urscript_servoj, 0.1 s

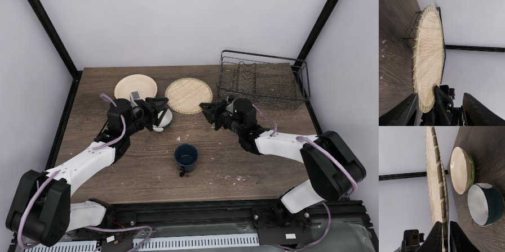R joints 30 87 38 36 -15 88, 364 -47 184, 69 69 -22, -18 -14 -97, 6. L joints -22 73 37 24 24 -85, 344 91 224, 68 -71 -20, 12 -16 98, 39. Camera -152 34 860, 54 -3 -84, -5 -100 1
servoj([0.5239, 1.5265, 0.6671, 0.6246, -0.2547, 1.5419]) # right
rq_move(238) # right
servoj([-0.3768, 1.2755, 0.6422, 0.4208, 0.4135, -1.4751]) # left
rq_move(142) # left

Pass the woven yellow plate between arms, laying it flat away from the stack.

servoj([0.4737, 1.4044, 0.5780, 0.5707, -0.2872, 1.5235]) # right
rq_move(255) # right
servoj([-0.2659, 1.2807, 0.6963, 0.1687, 0.4959, -1.3964]) # left
rq_move(141) # left
